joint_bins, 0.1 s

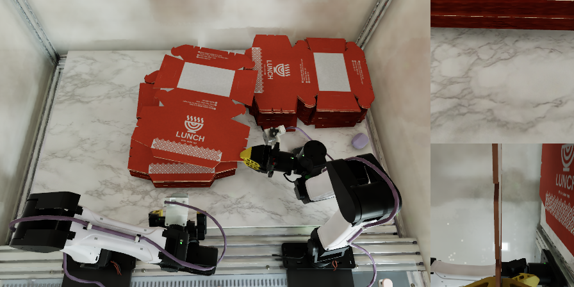R joints 13 95 15 81 -69 91, 245 -94 160, 17 99 0, 1 -1 -100, 1. L joints -95 86 48 -58 -48 -99, 99 83 98, 74 0 -67, 0 -100 0, 93. Camera -136 0 967, 46 -1 -89, 0 -100 2

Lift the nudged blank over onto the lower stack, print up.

130 132 130 125 123 119 0 128 128 128 128 128 128 255
